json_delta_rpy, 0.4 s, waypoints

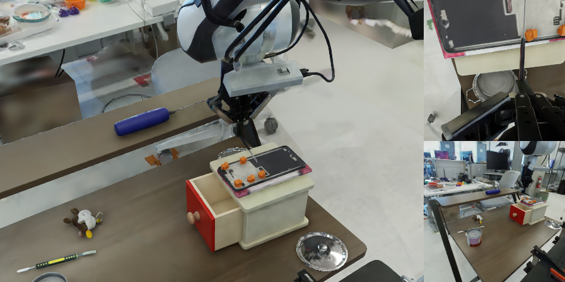R 666 -188 166, 0 -1 -100, 19 98 0, 3. Camera 23 259 732, 68 -41 -60, -51 -86 0

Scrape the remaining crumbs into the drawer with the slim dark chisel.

{"arm": {"position": {"x": 17.1, "y": -0.7, "z": 1.0}, "rotation": {"roll": 0.4, "pitch": -0.3, "yaw": 7.3}, "grip": 0.00}}
